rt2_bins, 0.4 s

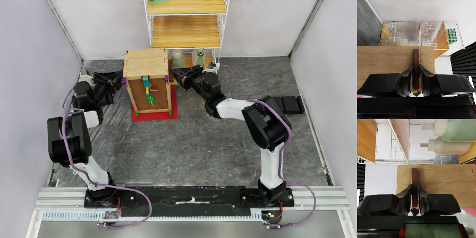R 468 50 215, 81 59 1, 1 1 -100, 17. L 456 266 215, 91 -41 1, -1 1 100, 17. Camera -189 12 955, 50 2 -87, 0 -100 -3

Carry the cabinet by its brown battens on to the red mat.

0 128 128 129 128 128 128 255 128 128 128 128 128 128 254
